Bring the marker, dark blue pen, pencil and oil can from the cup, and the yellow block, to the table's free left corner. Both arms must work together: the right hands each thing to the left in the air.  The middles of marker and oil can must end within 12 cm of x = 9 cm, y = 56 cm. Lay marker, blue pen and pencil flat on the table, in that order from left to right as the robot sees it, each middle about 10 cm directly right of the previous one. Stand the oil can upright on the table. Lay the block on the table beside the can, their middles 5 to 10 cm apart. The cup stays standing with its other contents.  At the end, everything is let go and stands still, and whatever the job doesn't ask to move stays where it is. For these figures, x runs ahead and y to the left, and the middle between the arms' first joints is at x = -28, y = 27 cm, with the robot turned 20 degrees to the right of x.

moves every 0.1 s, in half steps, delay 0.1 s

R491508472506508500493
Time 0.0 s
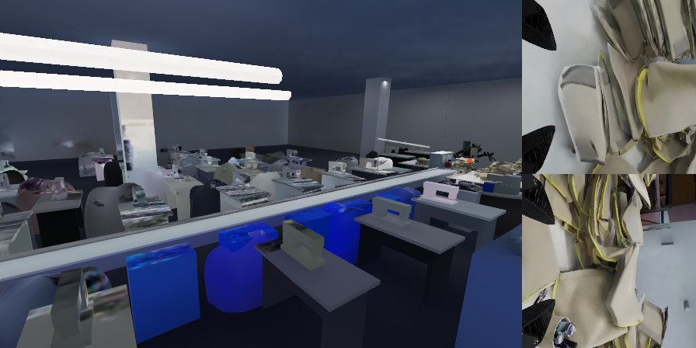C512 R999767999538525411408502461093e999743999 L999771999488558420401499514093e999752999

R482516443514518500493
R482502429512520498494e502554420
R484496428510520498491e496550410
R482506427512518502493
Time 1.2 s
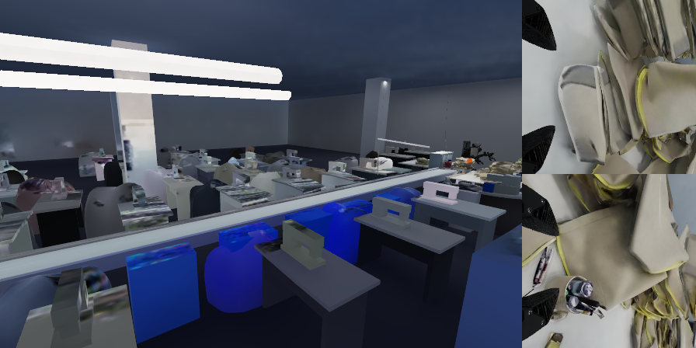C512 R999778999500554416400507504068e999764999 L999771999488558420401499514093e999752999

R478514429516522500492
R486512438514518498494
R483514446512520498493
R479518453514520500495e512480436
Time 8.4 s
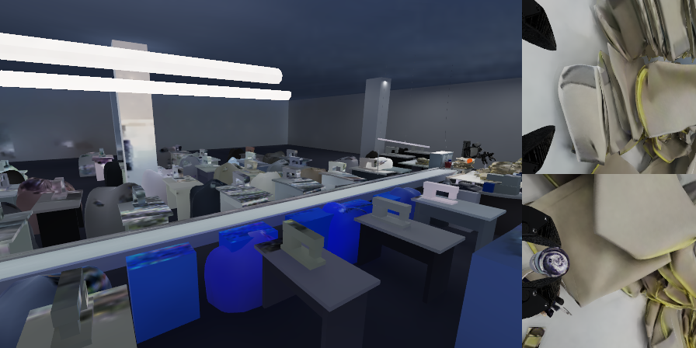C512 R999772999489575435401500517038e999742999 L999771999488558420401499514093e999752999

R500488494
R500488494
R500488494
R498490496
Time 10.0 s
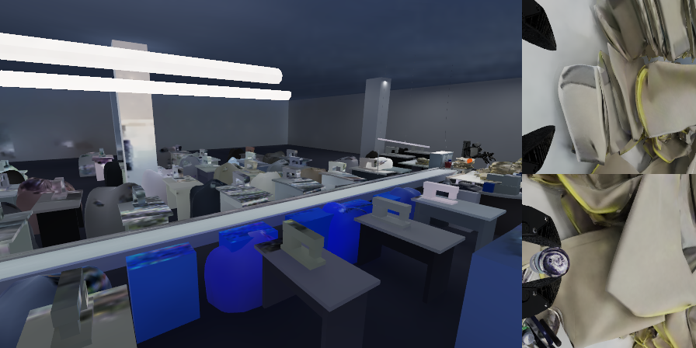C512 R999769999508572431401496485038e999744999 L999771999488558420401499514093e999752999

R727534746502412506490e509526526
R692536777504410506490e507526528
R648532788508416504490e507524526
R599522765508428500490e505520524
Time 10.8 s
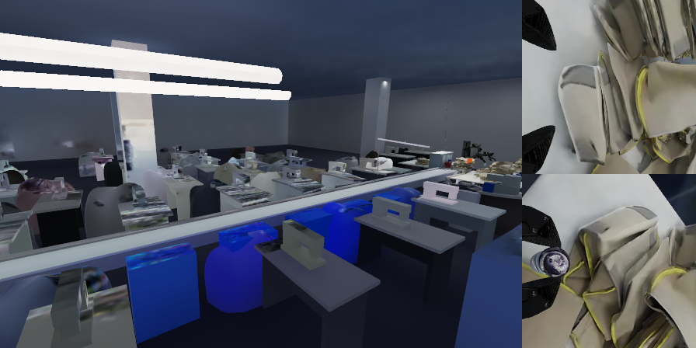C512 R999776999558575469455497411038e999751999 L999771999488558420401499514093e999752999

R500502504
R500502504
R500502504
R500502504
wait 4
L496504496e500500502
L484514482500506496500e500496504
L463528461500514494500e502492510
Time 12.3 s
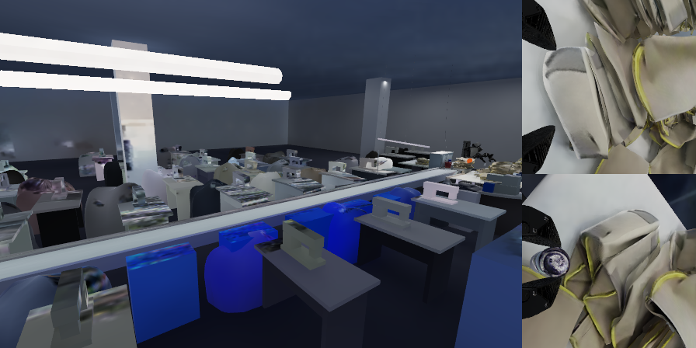C512 R999777999558575469456497410038e999751999 L999780999483557420404508527093e999750999

L340548438486526504500e499478526
L323540451484522508500e497474530
L315530469484518514500e495472530
L316512483483516520500e495474528
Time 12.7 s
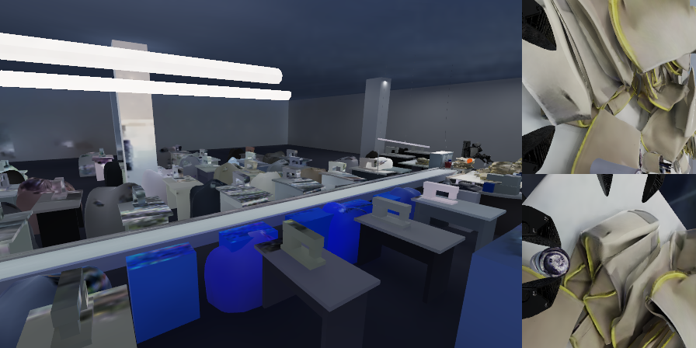C512 R999777999558575469456497410038e999751999 L999788999470548417409511539093e999745999

L330500495485512524500e495474524
L352492506487506522500e495476524
L378488513491502520500e495478520
L408488515496502518500e498482516
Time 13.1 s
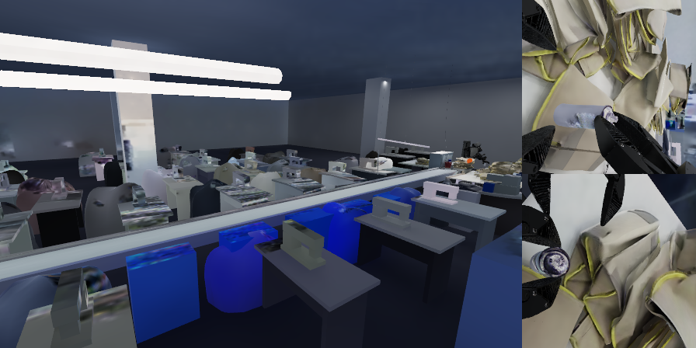C512 R999777999558575469456497410038e999751999 L999786999460533414410503543093e999740999

L446490511496502512500e500490508
L478496505e500496504
L496502502
hold
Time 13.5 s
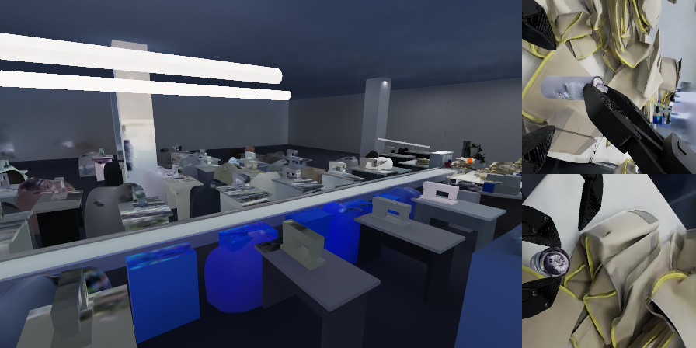C512 R999777999558575469456497410038e999751999 L999785999458528414410499544093e999739999

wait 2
L489514480e500520482
L470536437502498502500e503556446
L462536425e506564434
L473512457e503536462
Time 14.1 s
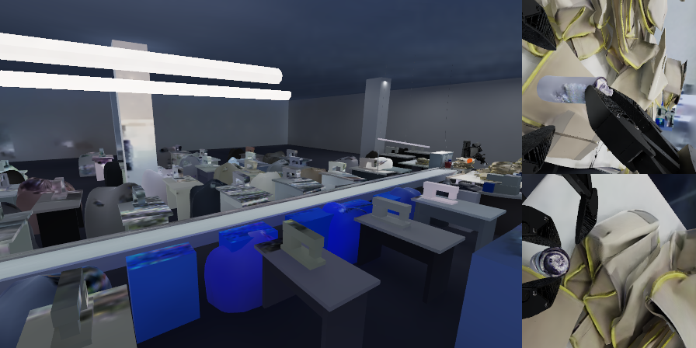C512 R999777999558575469456497410038e999751999 L999790999458529414410497543093e999744999

L490502488
hold
hold
hold
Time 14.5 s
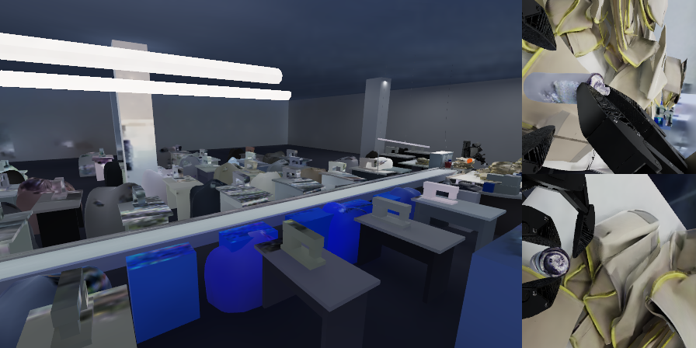C512 R999777999558575469456497410038e999751999 L999791999458528414410497543093e999748999

L500500500500500498460
L500500500500500500460
L498498500500500500460
L500500500500500500460
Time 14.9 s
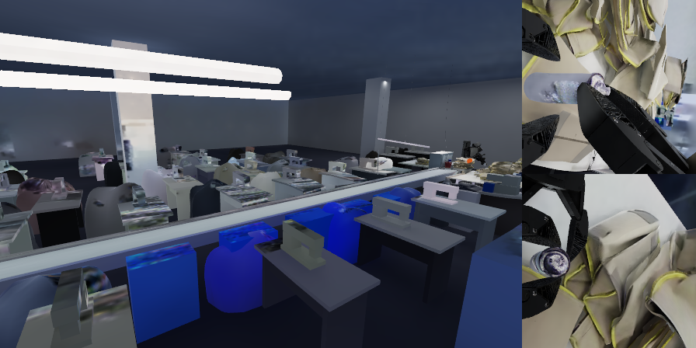C512 R999777999558575469456497410038e999751999 L999791999458529414410497543062e999748999

L500500500500500500460
L500500500500500500460
L500500500500500500463
L500500500500500500463
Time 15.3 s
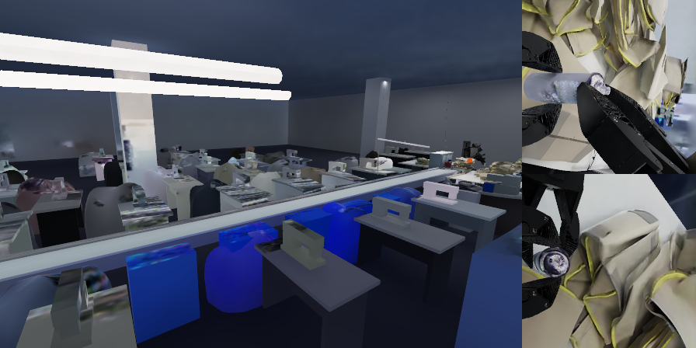C512 R999777999558575469456497410038e999751999 L999791999458529414410497543038e999748999

L500500500500500500463
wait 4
R500500500500500500523
R500500500500500500523
R500500500500500500520
R500500500500500500509
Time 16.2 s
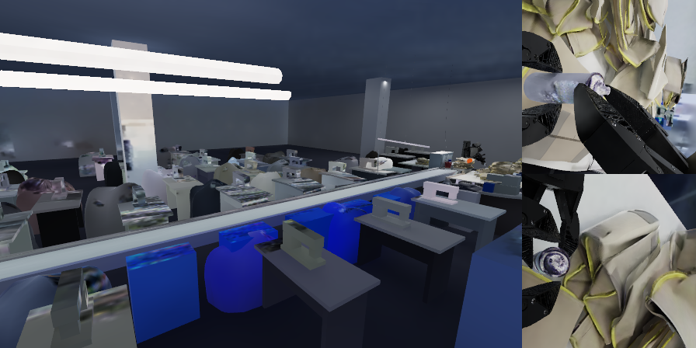C512 R999777999558575469456497410054e999751999 L999791999458529414410497543038e999748999

hold
hold
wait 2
R500482500
R500464500
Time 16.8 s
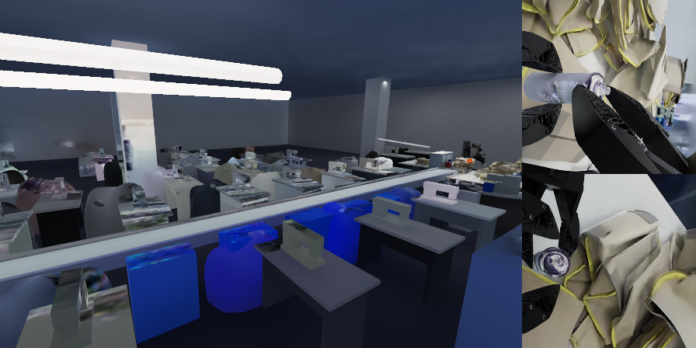C512 R999776999558576470456498410059e999750999 L999791999458528414410497543038e999748999

R502456494e493460452
R502458494e487452446
R498474494
R500490496
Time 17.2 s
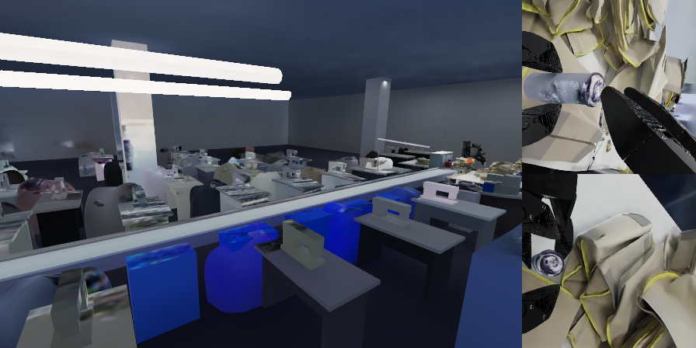C512 R999769999558576470456498410059e999745999 L999791999458529414410497543038e999748999

hold
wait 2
L506506504e506498502
L521526519504498504490e520490509
L551552539508492508490e538476517
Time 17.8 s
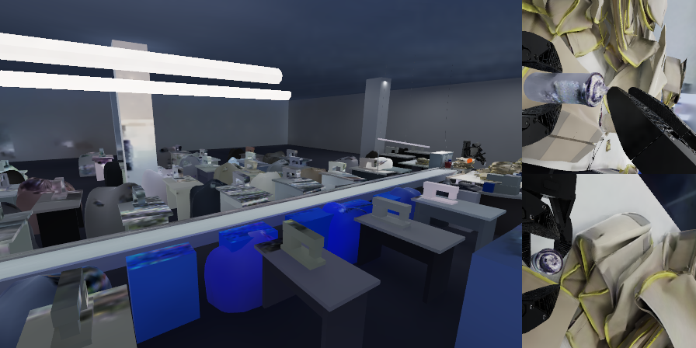C512 R999768999558575470456498410059e999744999 L999791999458528414410496543038e999747999

L588572560510486508490e553464525
L628580574512480506490e567454526
L672580583512472504490e575446524
L710568588510464498490e578440518
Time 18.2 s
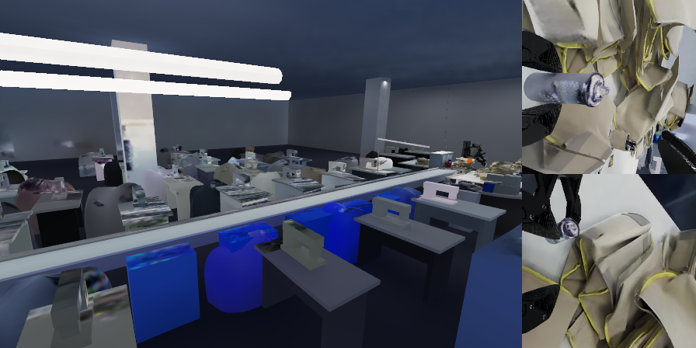C512 R999768999558575470456498410059e999744999 L999803999467529410406487530038e999740999

L740548591508458492490e578438512
L752522587506456488490e574438504
L744498579502460484490e566444498
L716478568501466480490e556454492
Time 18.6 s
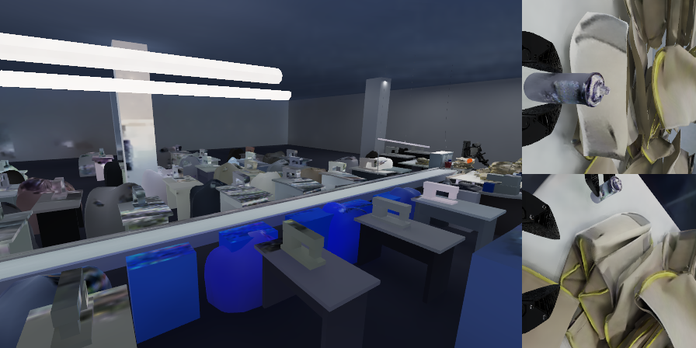C512 R999768999558575470456498410059e999744999 L999810999498533405401490499038e999728999

L669472553498472482490e542464491
L599478531498484488490e526478493
L538492513500496496490e510490498
L508498502
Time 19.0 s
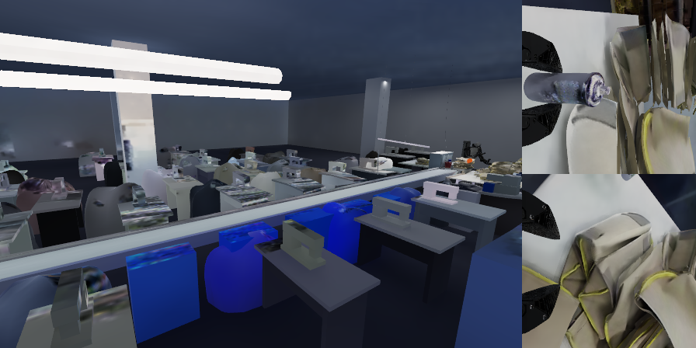C512 R999768999558575470456498410059e999744999 L999805999517531406402500483038e999722999

hold
hold
hold
R502498482500506498500e500502502
R504490428498524494500e506504502
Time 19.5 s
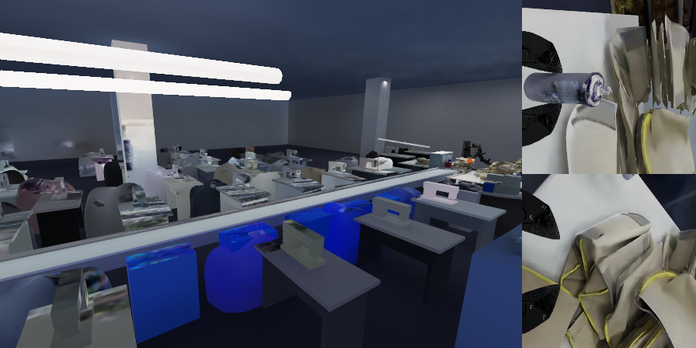C512 R999768999558575469456497410059e999744999 L999805999516531406402500483038e999722999

R500482358498550490500e512508504
R482478295498570486500e518510506
R445480254500586482500e520512509
R391492235502600482500e522514511
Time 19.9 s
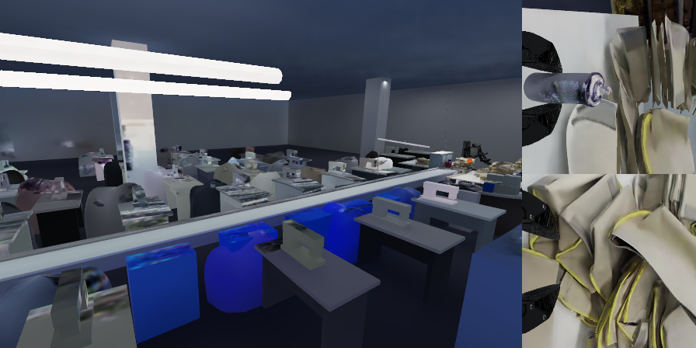C512 R999763999547569446424501435059e999745999 L999805999516531406402500483038e999722999

R335514243506608484500e524514513
R286542278508610484500e524516515
R251572327512608488500e521518519
R239602389516602494500e522516517
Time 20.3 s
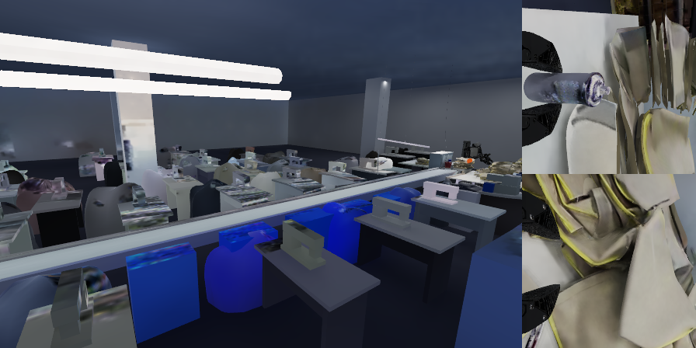C512 R999766999502568426401513508059e999748999 L999805999516531406402500483038e999722999

R251618447518594498500e520514517
R282622496520580501500e518514516
R323612527518564502500e516512514
R373590539516546502500e512510512
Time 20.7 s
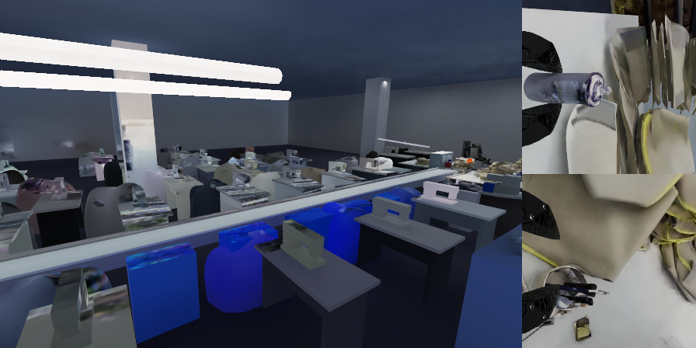C512 R999787999460574446427509567059e999750999 L999805999516531406402500483038e999722999

R431558532512526502500e508506508
R476524515504510500500e504502504
R498508504
R502506502
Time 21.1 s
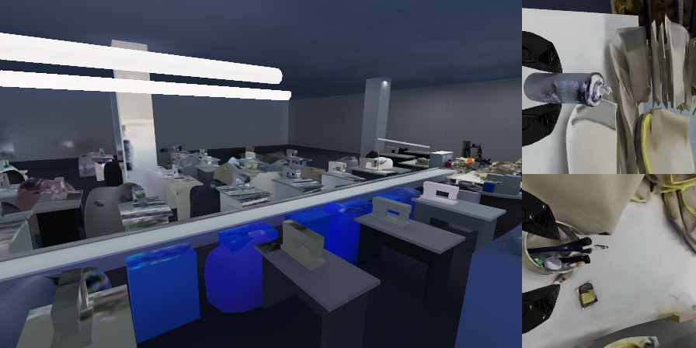C512 R999797999451576458439504579059e999752999 L999805999516531406402500483038e999722999

R502504502
R502504502
R500504502
R500504502
R500504502
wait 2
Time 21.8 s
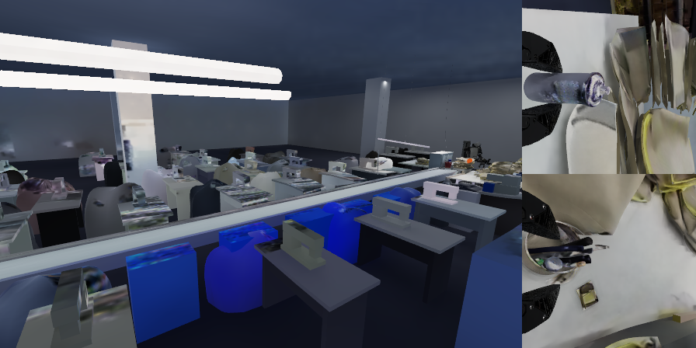C512 R999797999451577458439504579059e999752999 L999805999516531406402500483038e999722999

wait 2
R496508496 L502508494
R492518494 L502518488
R488518492 L498524486
R486516490 L498524486
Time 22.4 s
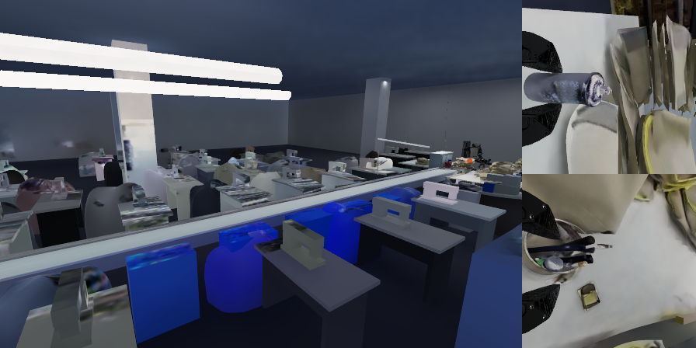C512 R999800999451577459439504579059e999752999 L999807999517531406402500482038e999724999

R486516488e482490488 L498524486
R486518490e482490488 L498524486
R488516488 L498524486
R492518490 L498524486
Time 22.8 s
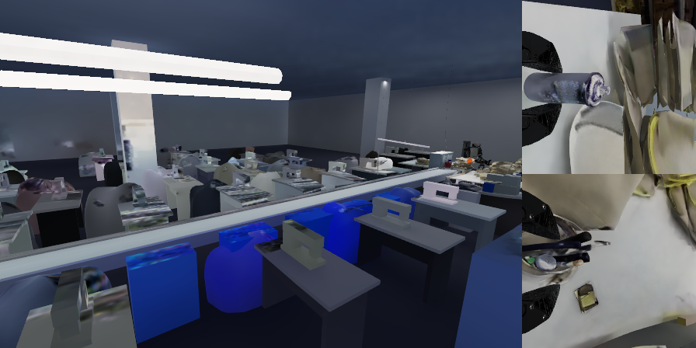C512 R999804999451577459439504579059e999750999 L999812999517531406402500482038e999729999

R490512490 L496524486
R490508492 L496524488
R492504492 L496522494
R492504494e486490490 L496520498
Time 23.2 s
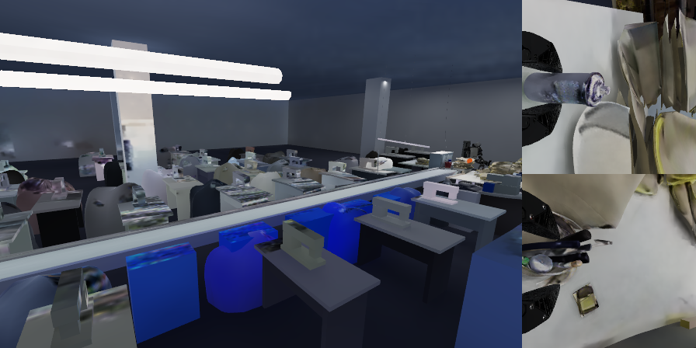C512 R999808999451577459439504579059e999749999 L999816999517531406402500482038e999734999

R494504494e484490490 L496512500500500500533
R492504494 L496504500500500500533
R496500498 L494496510500500500529
R494494502 L491492522500500500513
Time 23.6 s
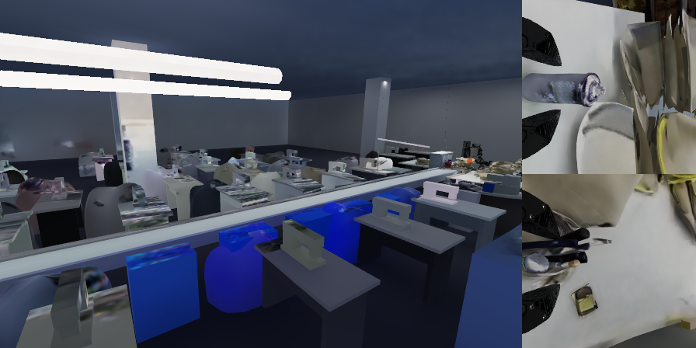C512 R999809999451577459439504579059e999748999 L999818999517530406402500482062e999735999

R494490504 L491490528
R496492506 L493490528
R494492506 L493488526
R494492506 L493488526
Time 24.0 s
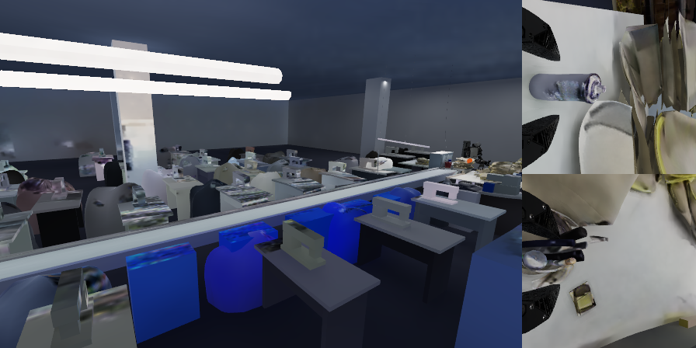C512 R999808999451577458439504579059e999749999 L999815999517530406402500482070e999732999

R494490506e482498502 L493486526
R494490504e482498500 L493488524
R496492502 L496492514
R498496502 L496492514
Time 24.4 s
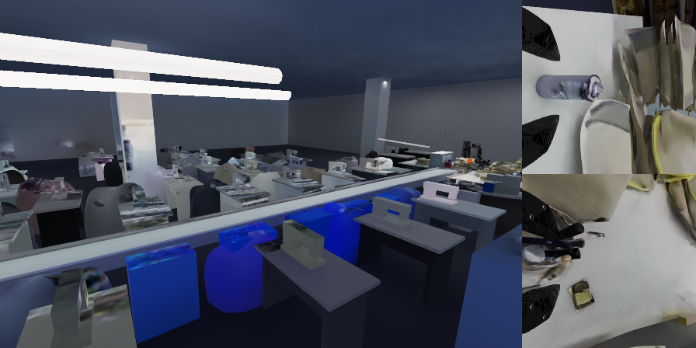C512 R999806999451577459439504579059e999749999 L999813999517531406402500482070e999729999

R496496504 L496488516
R496494504 L496492516
R496496504 L496492514
R496496502 L496490512
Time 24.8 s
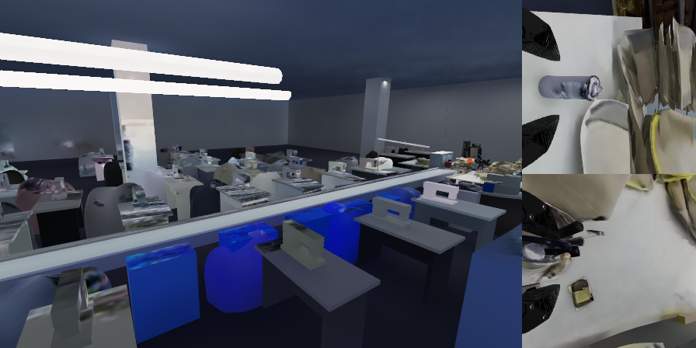C512 R999805999451577458439504579059e999749999 L999811999517531406402500482070e999727999

R496496504 L496490512
R496494504 L496492510
R496496502 L496494510
R496496502 L496492510
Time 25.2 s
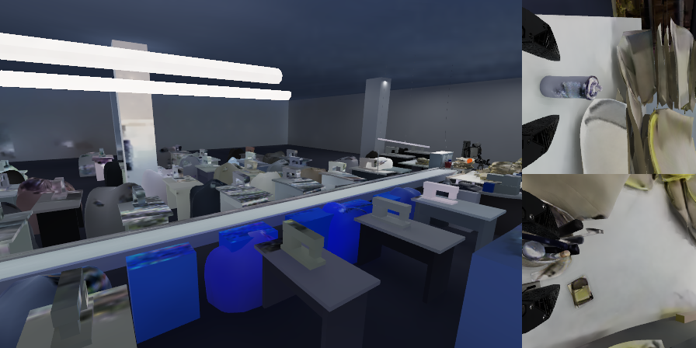C512 R999805999451577458439504579059e999750999 L999809999517531406402500482070e999725999

R496496502 L498492510
R496496502 L498494508
R496498502 L496496506
R498498502 L496496506
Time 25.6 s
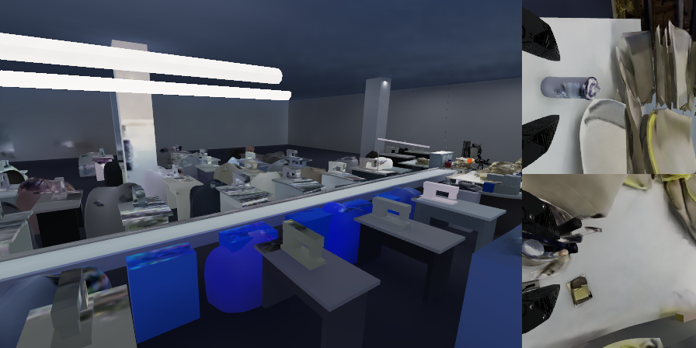C512 R999804999451577458439504579059e999750999 L999808999517531406402500482070e999723999

L496496506
L498496506
L498496506
L496496506
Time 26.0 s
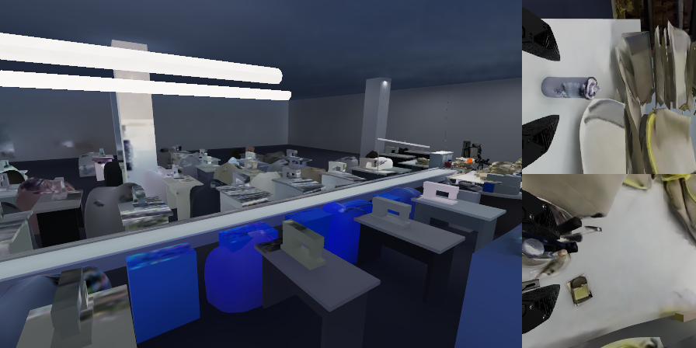C512 R999804999451577458439504579060e999750999 L999807999517531406402500482070e999722999

L494494506
L496494506
L498496508
L498496508
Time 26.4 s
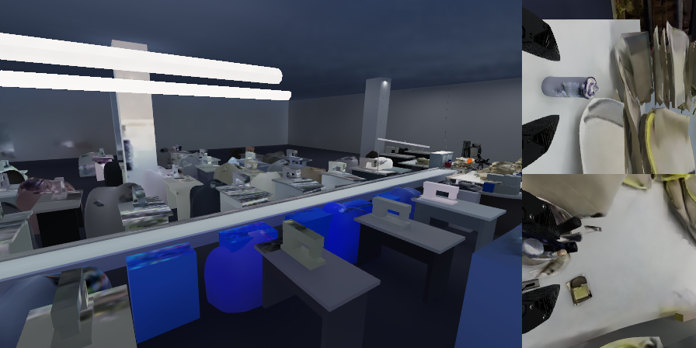C512 R999804999451577458439504579060e999750999 L999806999517531406402500482070e999721999

L496496506
L496498504
L496498502
hold
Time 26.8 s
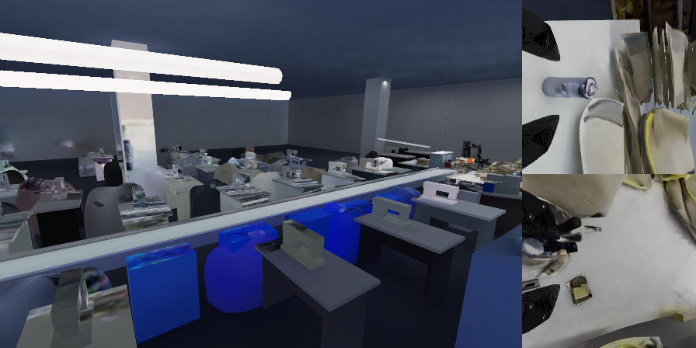C512 R999804999451577458439504579060e999750999 L999805999517531406402500482070e999720999

hold
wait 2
R504492502
R508484504
R512478502498498504486
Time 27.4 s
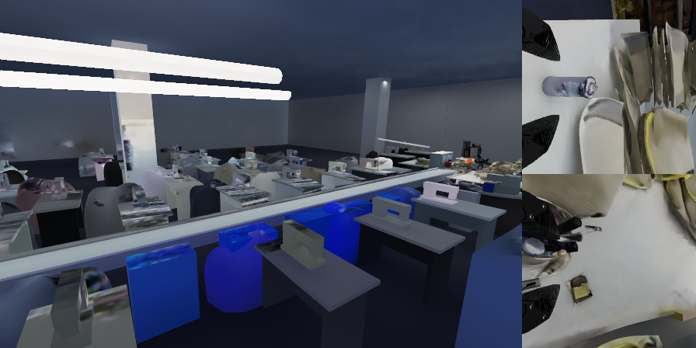C512 R999803999451577459439504579060e999750999 L999805999517531406402500482070e999720999

R512478502496498508486
R514478500494494512475
R516478496492494516482
R516478496492494518474
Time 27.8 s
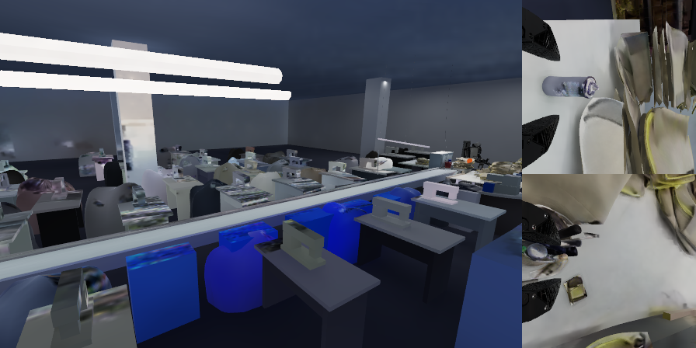C512 R999798999447572455437502578040e999751999 L999805999517531406402500482070e999720999

R518478498492492516481
R512486498494494510488
R504496500
hold
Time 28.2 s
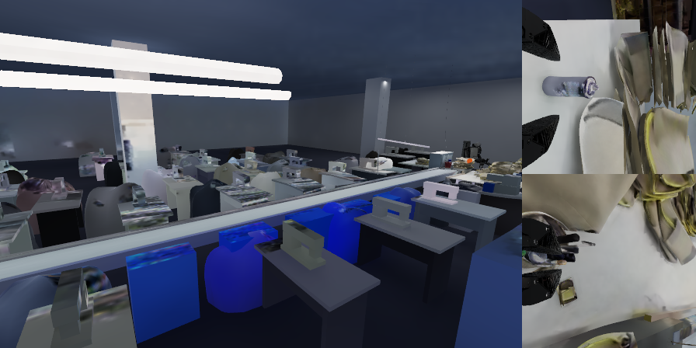C512 R999795999443564450434500575018e999752999 L999805999517531406402500482070e999720999

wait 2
R494506494
R490512490
R486514490
R488508490
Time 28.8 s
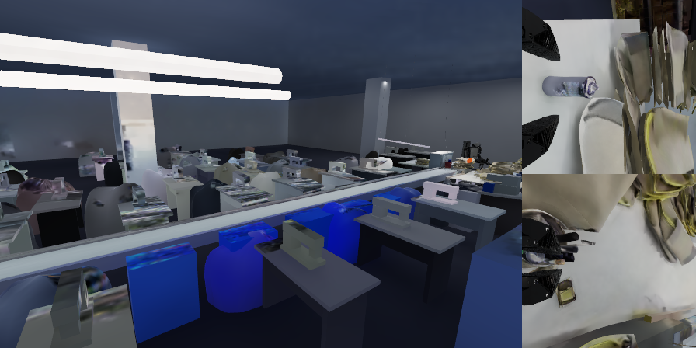C512 R999797999443564449434500575018e999751999 L999805999517531406402500482070e999720999

R490506492
R490506492
R490506492
R492504494
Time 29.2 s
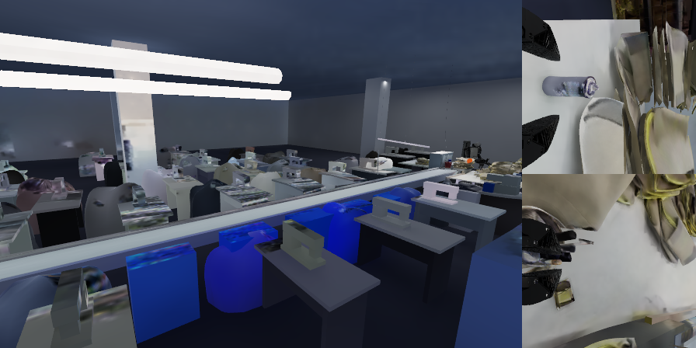C512 R999798999443564449434500575018e999751999 L999805999517531406402500482070e999720999

R494504494
R492504494
R494504496502502500489
R496502500502502500489
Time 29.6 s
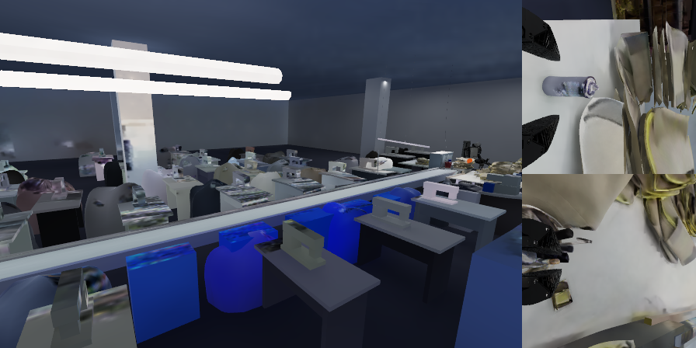C512 R999799999442564449434500575016e999751999 L999805999517531406402500482070e999720999

R500502500500500498493
hold
hold
hold
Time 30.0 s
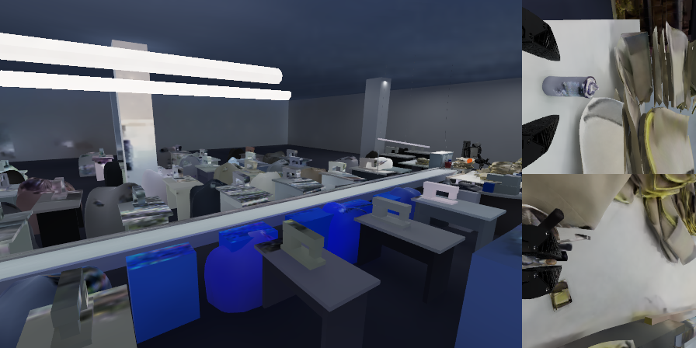C512 R999799999442564449434500575008e999750999 L999805999517531406402500482070e999720999

hold
hold
hold
hold
